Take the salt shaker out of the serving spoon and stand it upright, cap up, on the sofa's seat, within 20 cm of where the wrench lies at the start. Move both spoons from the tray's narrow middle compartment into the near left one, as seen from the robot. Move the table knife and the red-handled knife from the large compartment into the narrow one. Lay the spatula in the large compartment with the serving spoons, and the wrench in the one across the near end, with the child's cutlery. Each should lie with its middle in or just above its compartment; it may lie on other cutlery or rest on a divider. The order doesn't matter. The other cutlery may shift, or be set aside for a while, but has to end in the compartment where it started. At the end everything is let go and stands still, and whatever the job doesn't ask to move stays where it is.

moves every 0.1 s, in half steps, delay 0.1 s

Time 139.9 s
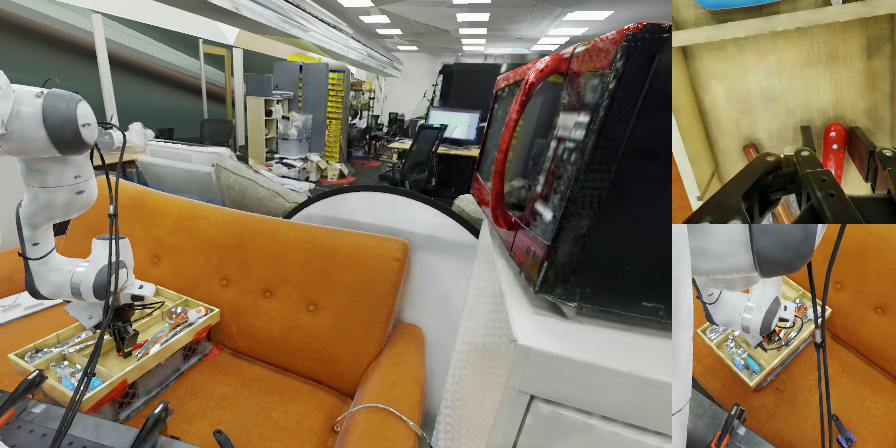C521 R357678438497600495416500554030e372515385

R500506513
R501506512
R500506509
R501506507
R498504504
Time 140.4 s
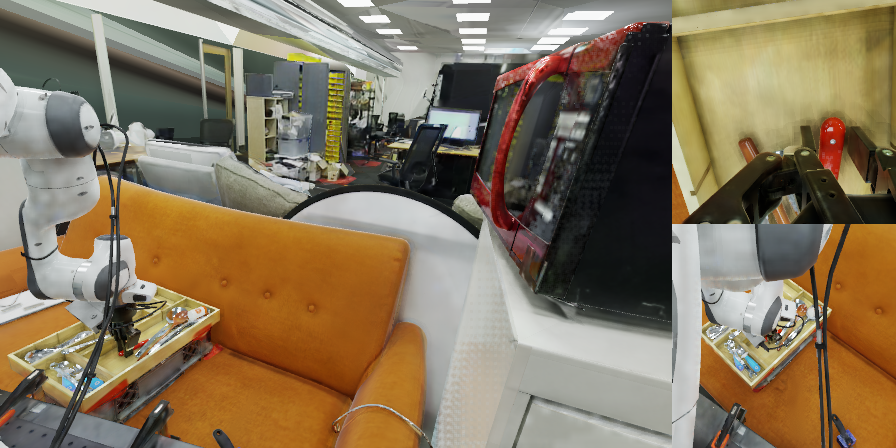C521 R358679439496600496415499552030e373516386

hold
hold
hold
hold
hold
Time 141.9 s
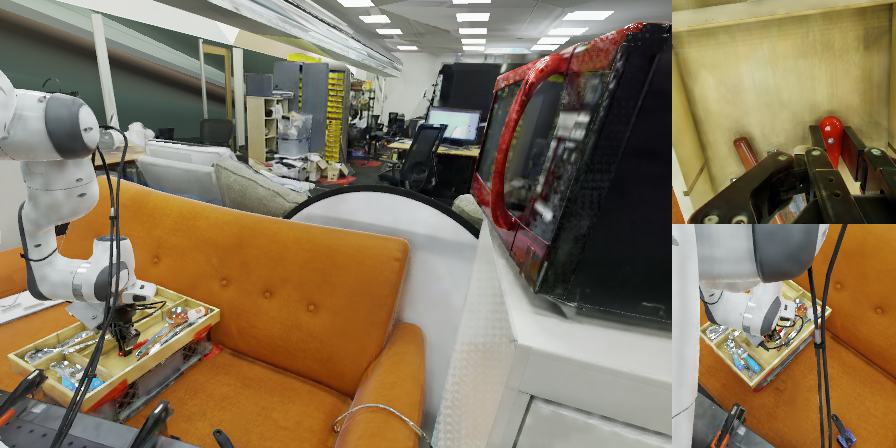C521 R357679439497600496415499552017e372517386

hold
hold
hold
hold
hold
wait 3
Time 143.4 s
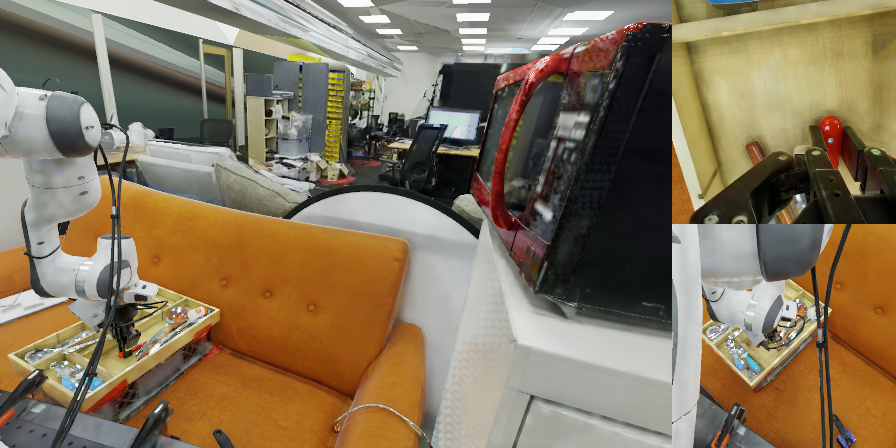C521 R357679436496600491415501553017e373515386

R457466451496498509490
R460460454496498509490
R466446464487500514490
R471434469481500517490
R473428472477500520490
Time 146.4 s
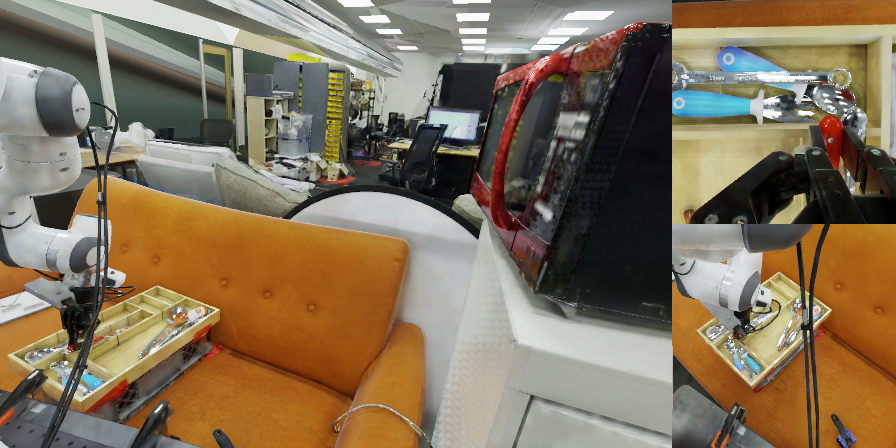C521 R334665426487595473409500542017e372506383

R492518523507494499490
R494512522508494502490
R494508522508496502490
R496506522508496502490
R495504524508496502514
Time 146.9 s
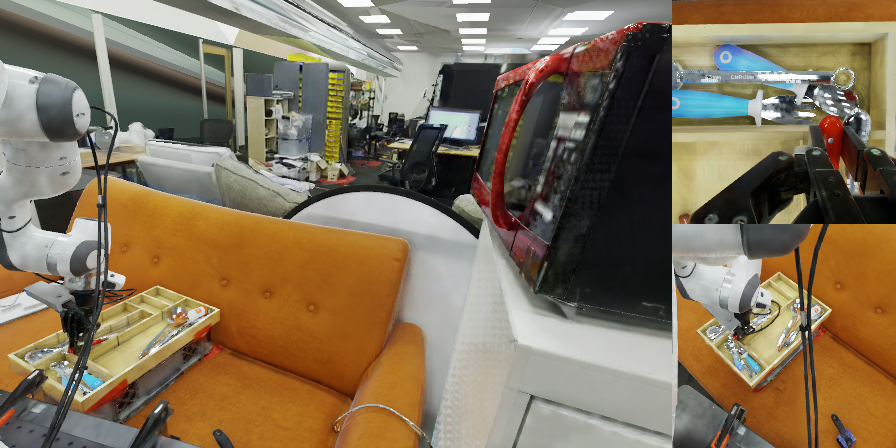C521 R334667426487596473409500542017e371508383

R495504520506496501507
R496504514504496500507
R497504505
R497504501
hold
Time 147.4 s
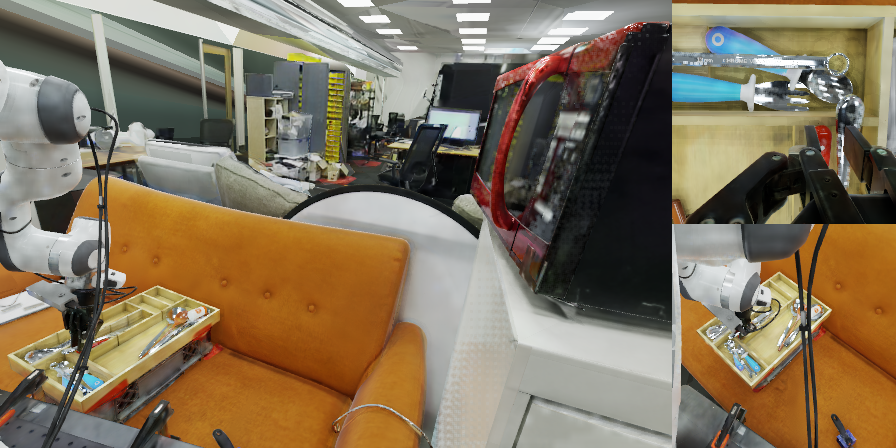C521 R334667429488596476408498540024e371509383

hold
hold
hold
hold
hold
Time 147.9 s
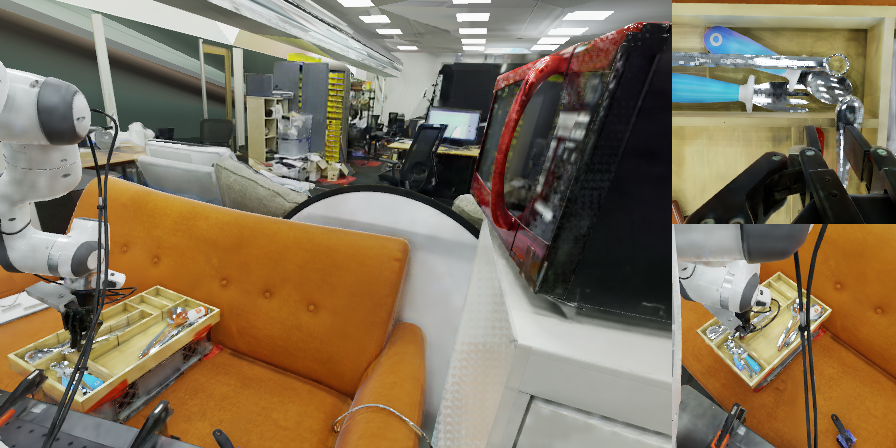C521 R333667429488596476408498540024e371509383

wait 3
R521494521503502499524
R542490542506504496524
R545490541506504496521
R556486551508504497512
R562484556509502495500
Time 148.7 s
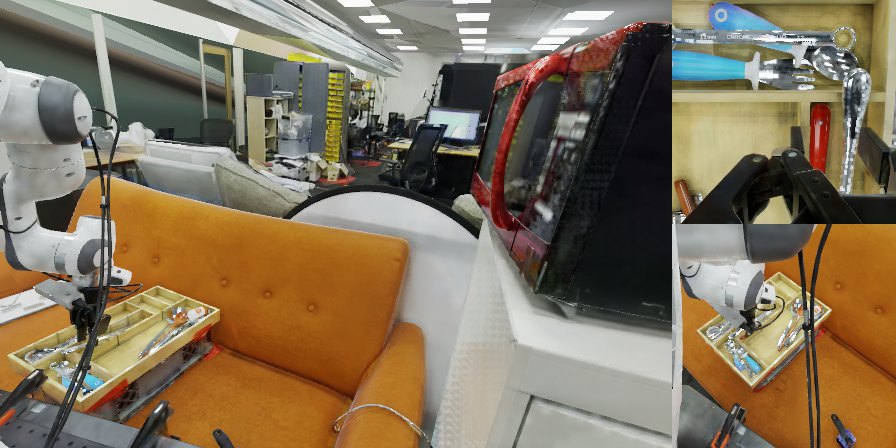C521 R338667434489597479409499541048e372509384

R570482564511502496500
R555484548506502496500
R555482548508502497500
R558482551509502495500
R567480560510502494500
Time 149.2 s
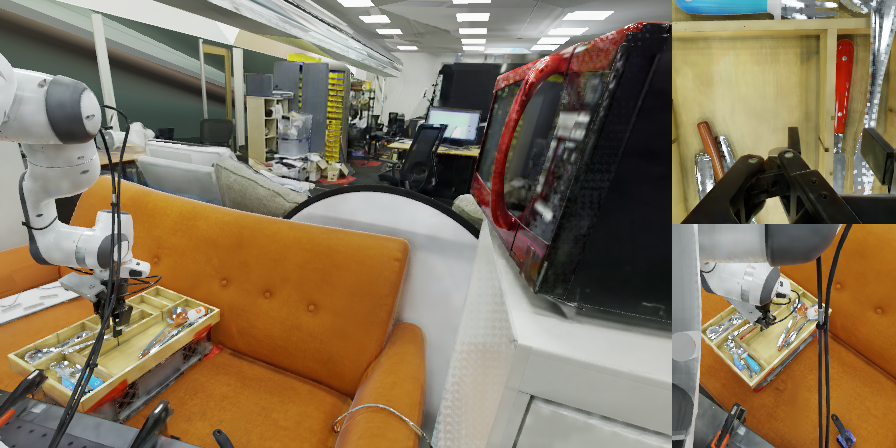C521 R349665445491599485410498543048e376509385

R553484547507502494500
R555484548506502496500
R558486551509504495500
R567486560509504495500
R555490548508502497500
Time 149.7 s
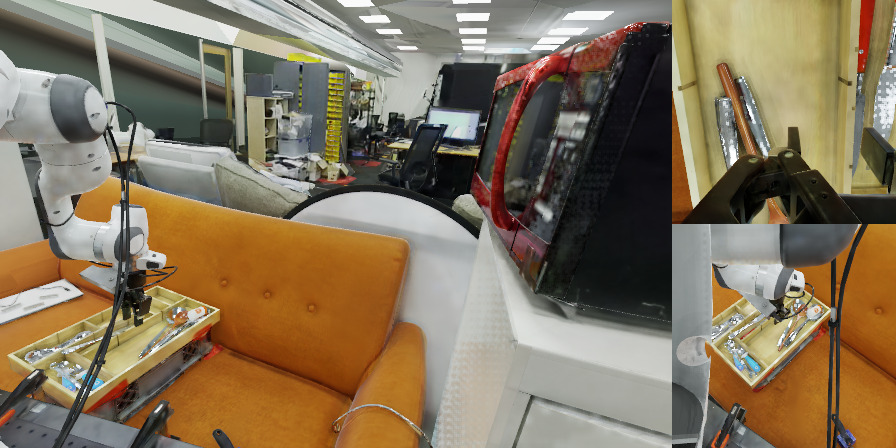C521 R359662455495599492411499545048e378509385

R557494549508502497500
R561498553509502495500
R569500561509502495500
R554502550506502496500
R556504551508502497500
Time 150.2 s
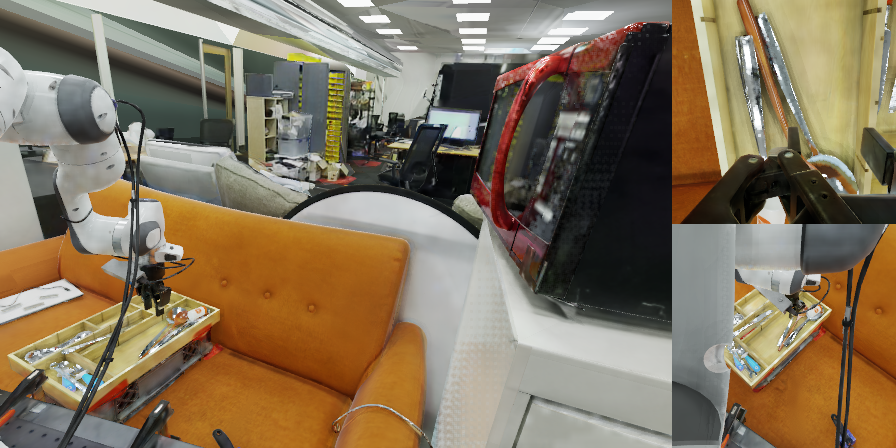C521 R370660465497600497411499546048e381510386

R561504553509502495500
R570504562510502494500
R556506551506502496500
R554508550508502497500
R551510546508502497500
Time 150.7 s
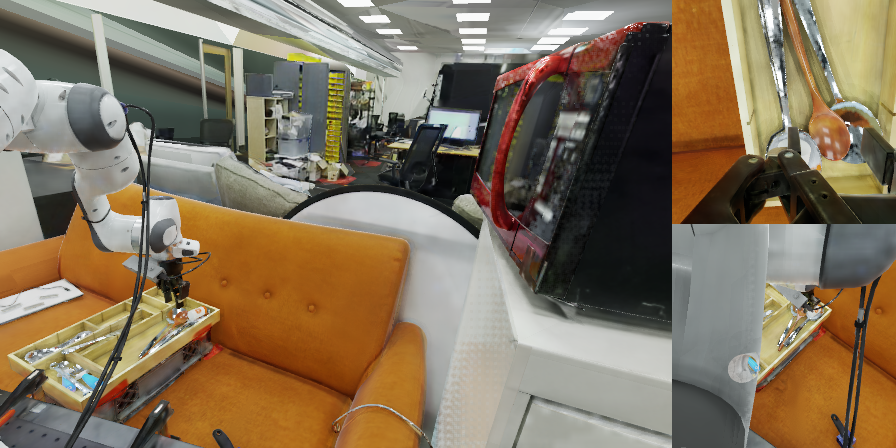C521 R381660474500600502412499548048e385514387

R551510546509502495500
R548510543509502495500
R538510536506502496500
R529518527
R523522522
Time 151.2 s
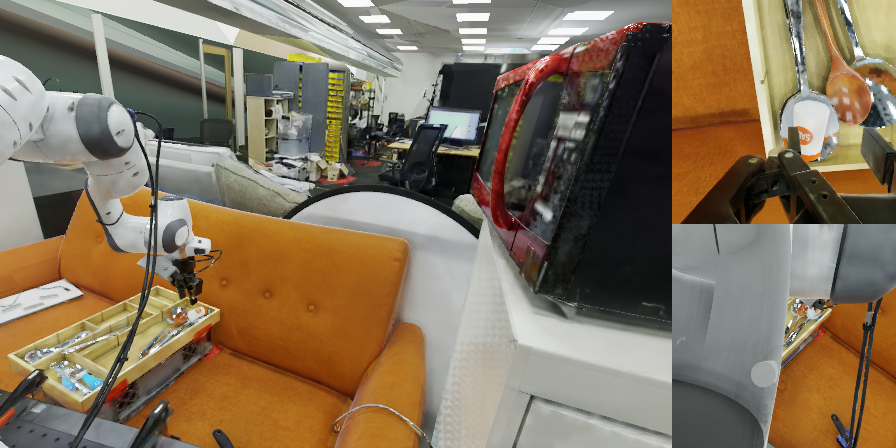C521 R388660480502600507413499549048e387518388

R518524517
R517524515
R518522513
R518522513
R518520513501500498500
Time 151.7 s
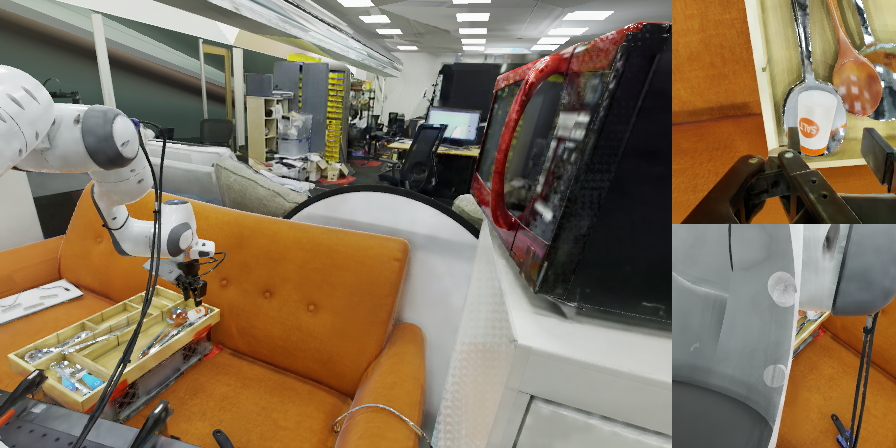C521 R390664482503600508413499549048e388522389

R515516509
R511512505
R509508504
R507504503
R507502503
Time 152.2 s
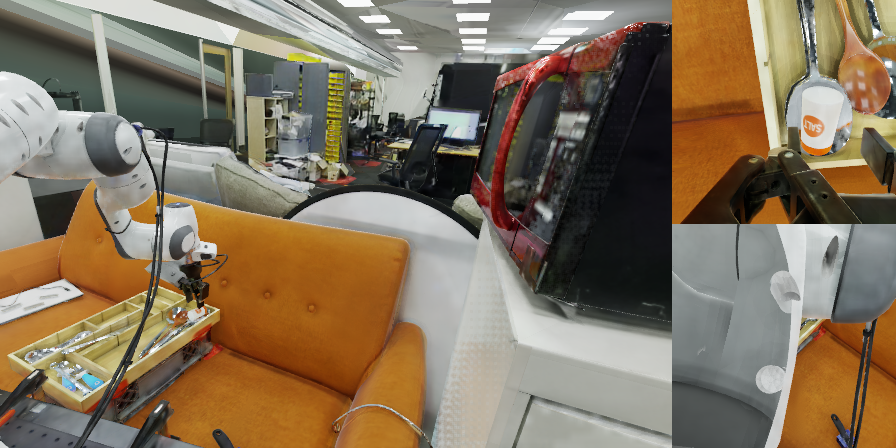C521 R391665483503600508413499549048e388524389

R508502502
R508504502
R506504501
hold
hold
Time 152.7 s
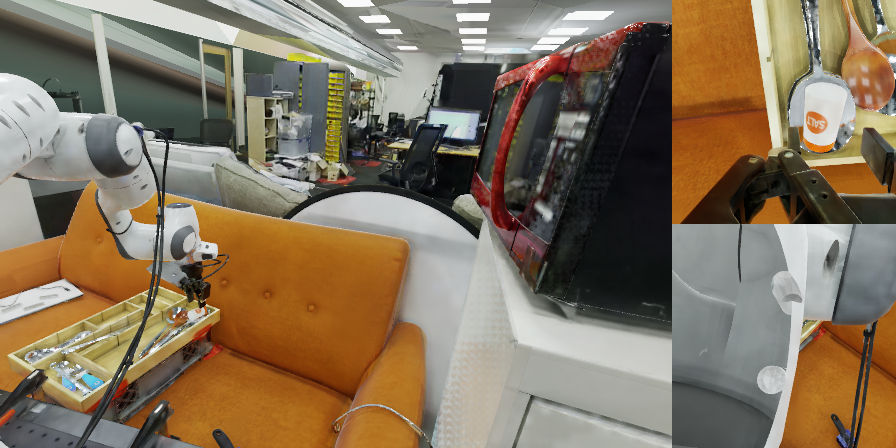C521 R392666483504600508413499549048e388525389

hold
R496498498
R497498496
R497498496
hold
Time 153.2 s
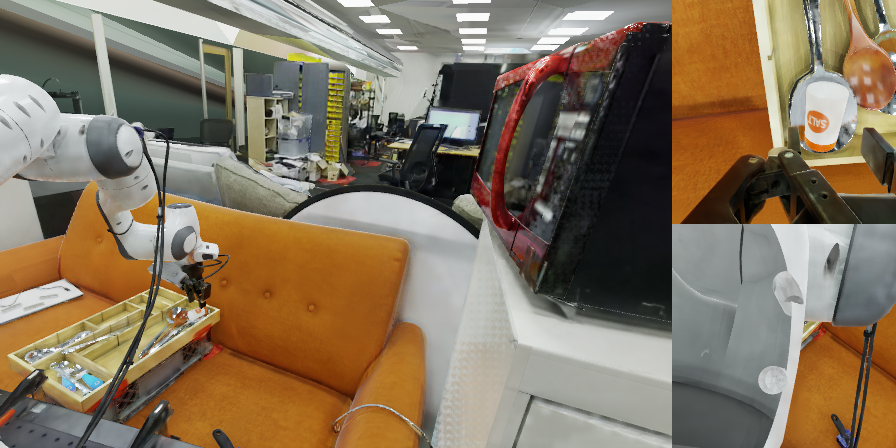C521 R392666483504600508413499549048e388526389

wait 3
R496514503499502502500
R497528505500504500500
R497530507
R497536507
R497536507
R497528507502506501500
R497526507502506501500
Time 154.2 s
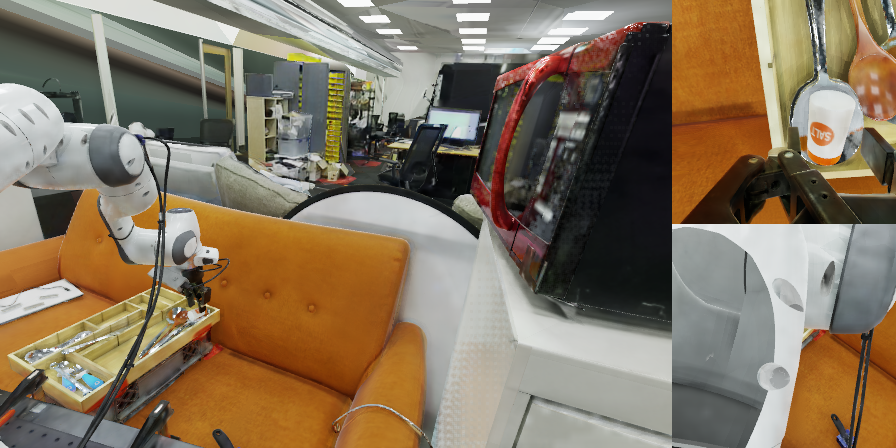C521 R392671483504600507413500549048e388529390

R497524507502506501500
R497520507502506501500
R497520507
R497520505
R496522505
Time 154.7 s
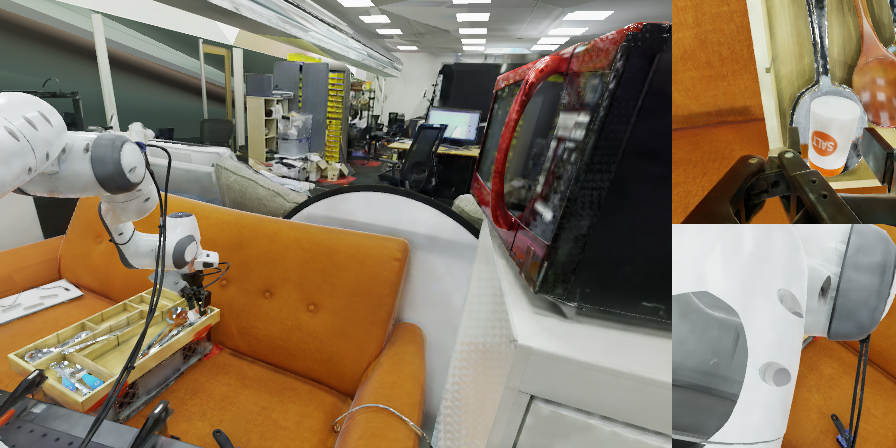C521 R392674483504600507413500550048e388532390

R496522503
R496518503
R496512505
R497508507
R497506507
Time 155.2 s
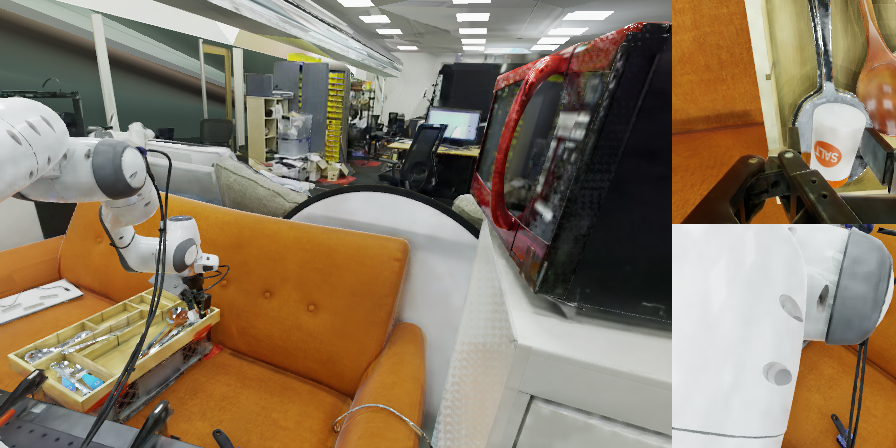C521 R392676483504600507413500550048e388534390

R497506505
R496506503
R496504503
R496502503
hold
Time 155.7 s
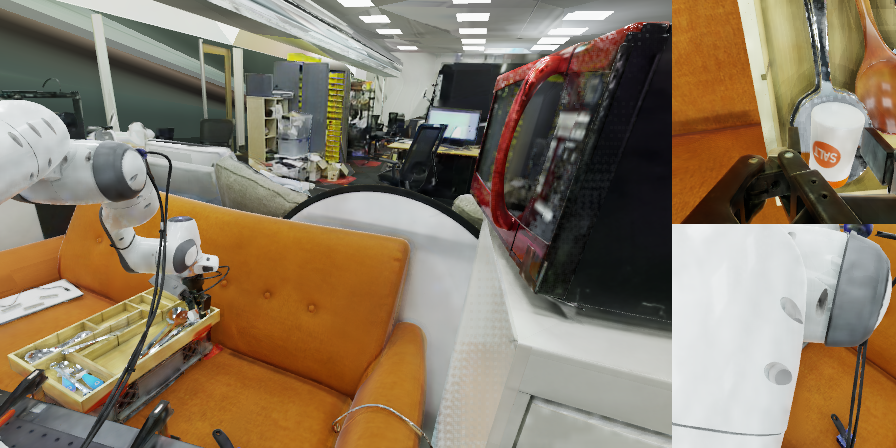C521 R392676483504600507414499552048e388535390

hold
hold
R500500500502500501460
R500500500502500501460
R500500500500500500460
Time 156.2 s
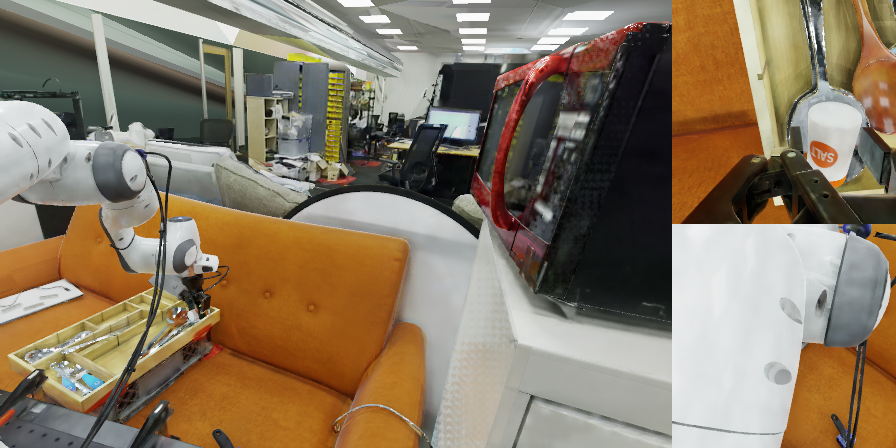C521 R391676484504600508414499552036e388536390

R501500498500500500464
R501500498500500500469
R501500498500500500469
R501500498500500500469
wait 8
R501476498
R503454499
R510428494
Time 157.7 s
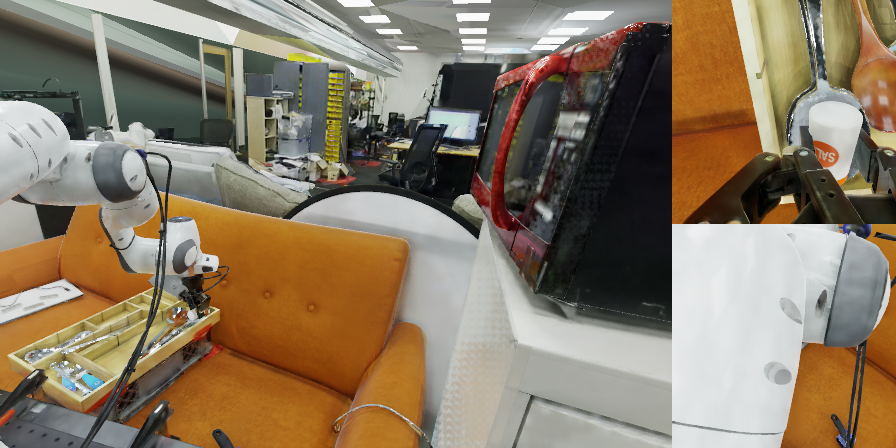C521 R391676484503600508415499552031e388534390

R516406485497504501490
R530414465496520500490
R543430445496534500490
R555454426494546499490
R561472414494552499490
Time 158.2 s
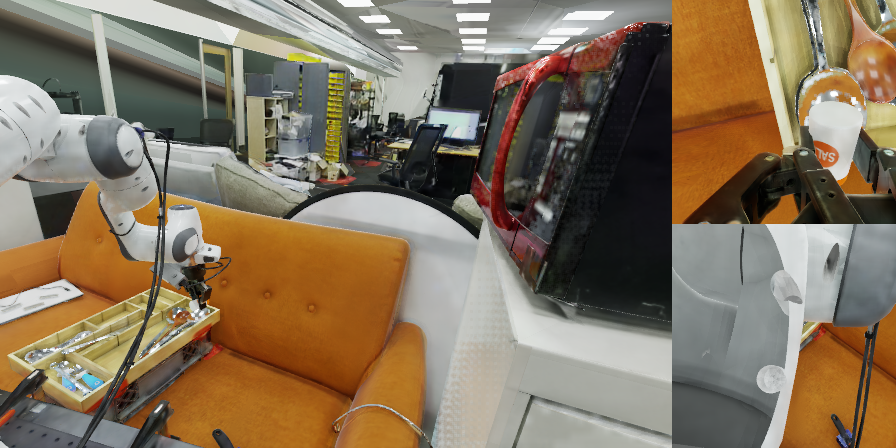C521 R396666481504600508422498562031e389524389

R560482409494556499490
R560486411495556497490
R554488413495556497490
R548490417496558498490
R542496420496558498490
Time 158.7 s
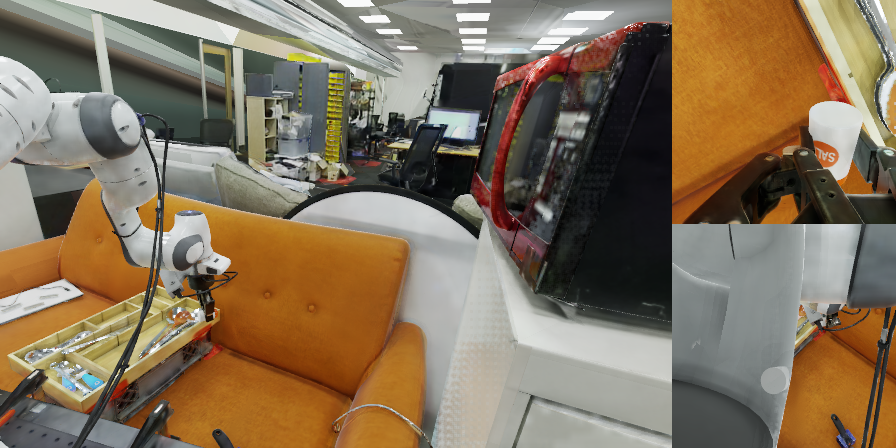C521 R408667466506600503448500585031e390517388

R536502424496556500490
R530512426496556500490
R526520430496556500490
R522530435496556498490
R518538438496556498490
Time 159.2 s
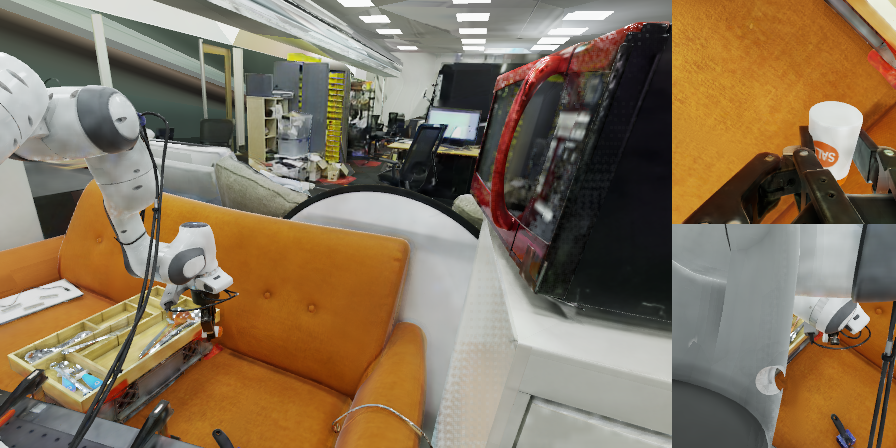C521 R415672452506600499481503598031e390516388

R514552442496556498490
R510564445497556496490
R509572449497556496490
R508576451497556496490
R505574461499552497490
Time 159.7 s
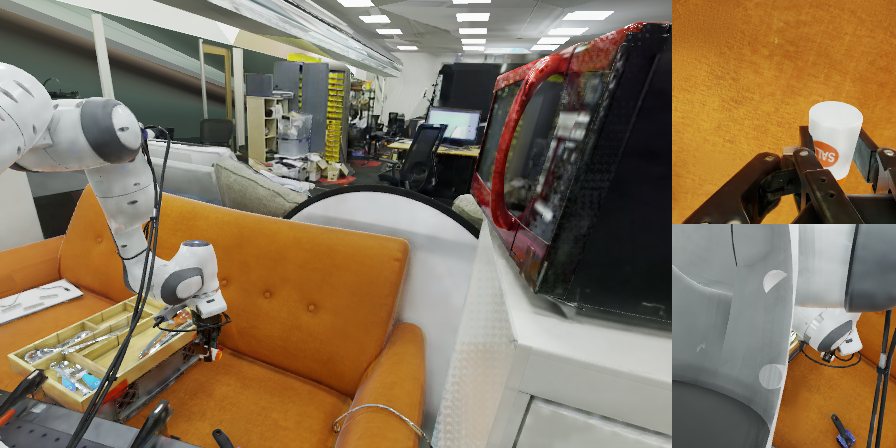C521 R418683439506600494517505598031e389522389

R503570475498546499490
R500574491500532500490
R495576502502518501490
R493560510504510502490
R491558515504506502490
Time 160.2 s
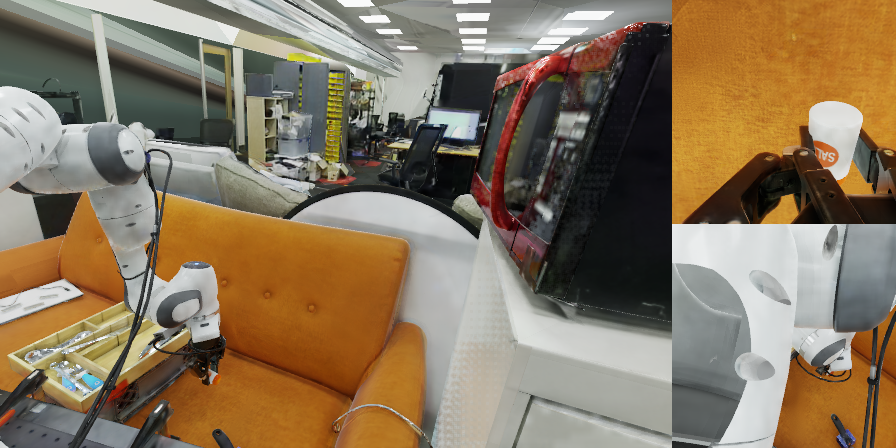C521 R420695432506599491535506593031e389531390

R487554518
R486552520
R488546521
R488542521
R489536519
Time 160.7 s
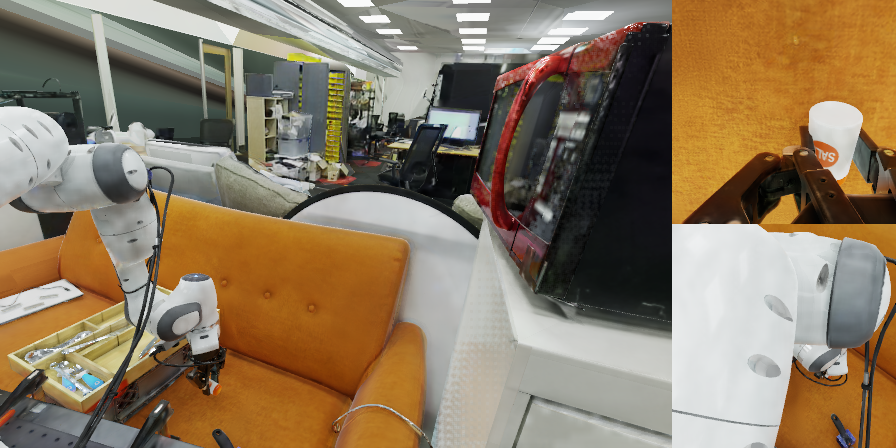C521 R420702432507599491536506593031e389539389

R489532519
R487530518
R487528518
R488528516
R488524516
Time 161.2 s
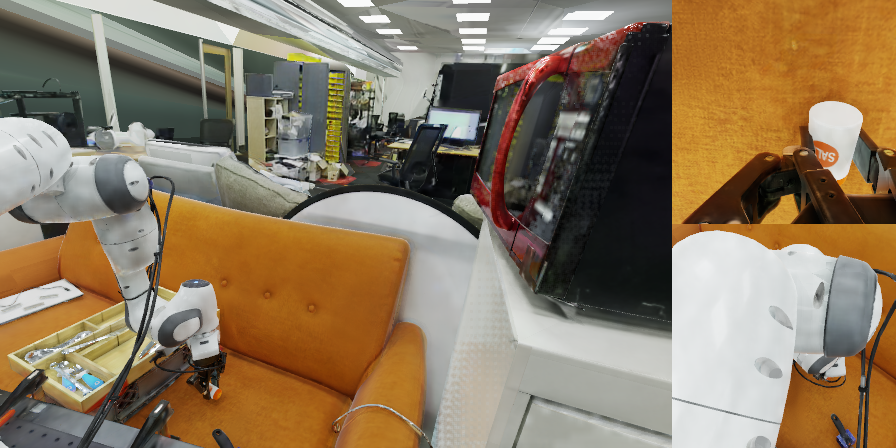C521 R419706432507599492536505593031e389543389

R488518516
R488514516
R488510516
R489508515
R490506511500502504517
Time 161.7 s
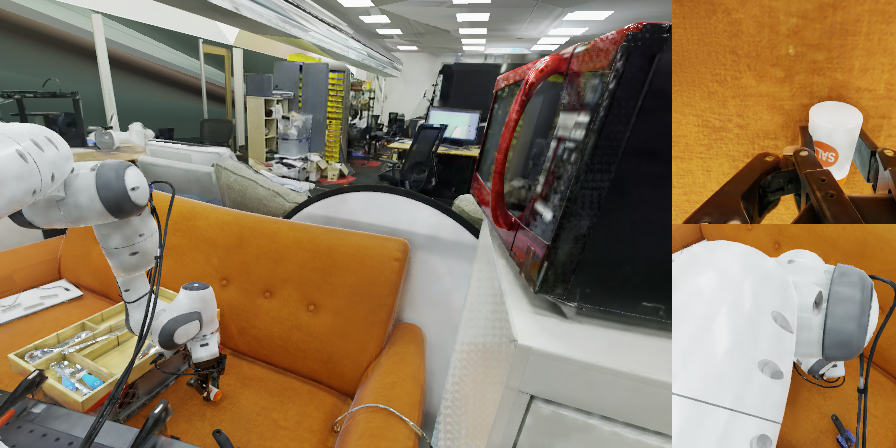C521 R419708433507600493536505593031e389545389

R494506508500500504517
R495504502498500504517
R496504498497498501511
hold
hold
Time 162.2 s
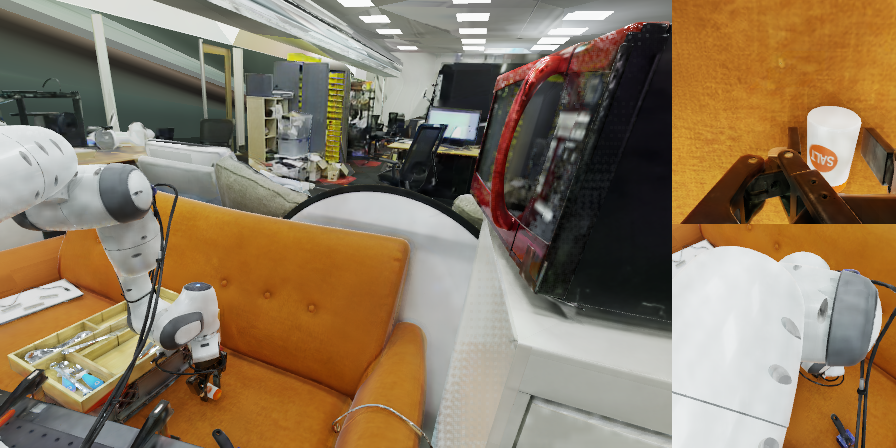C521 R418709434505600493537505593048e391546389

R502498496
R503496499
R503496499
R503496499
R503496499
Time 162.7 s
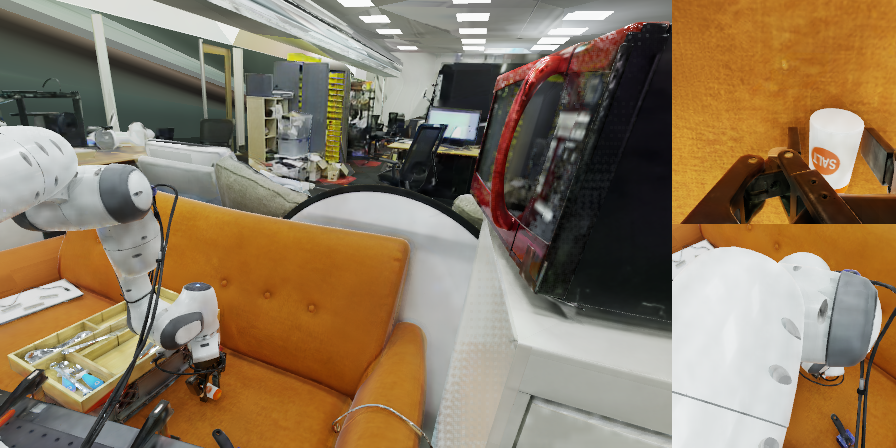C521 R418709434505600492536505593048e390546389

R503496499
R503496499
R503496499
hold
hold
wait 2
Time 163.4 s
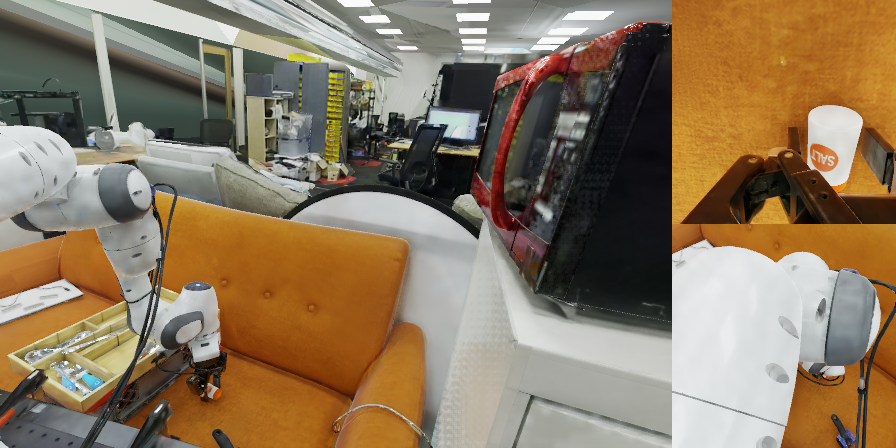C521 R418709434505600492536505593048e391546389

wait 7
R499496497505502513500
R498494499509502524500
R497492501515502538500
R503488508521502545500
R506486511525502549500
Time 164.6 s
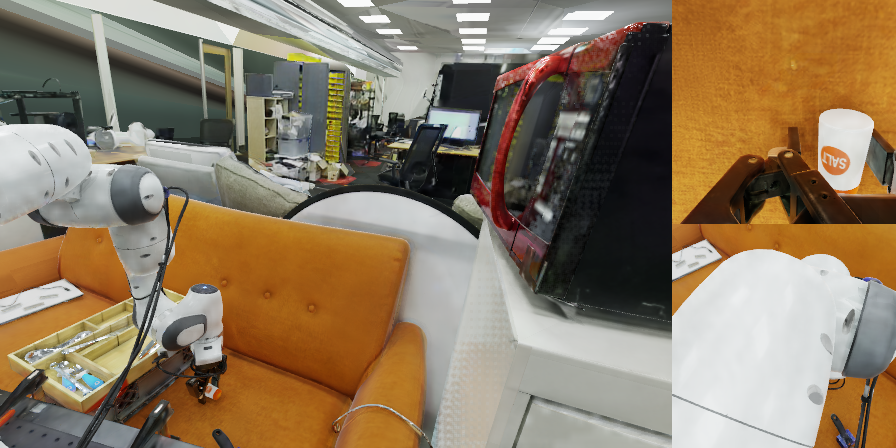C521 R417709432492600495537508593048e402545387

R507484514527502550500
R504484515527502550500
R499488513525502549500
R496494514525502549500
R494500513526502548500
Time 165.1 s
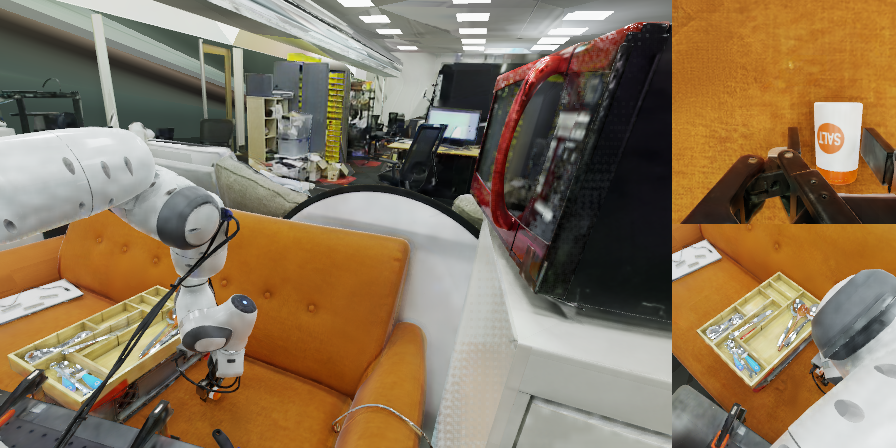C521 R417706433461592507537509593048e431544379

R497508516526504548500
R502514519528506549500
R505520522529506547500
R509524522529508547500e532600436
R511528523525508541500e513600449
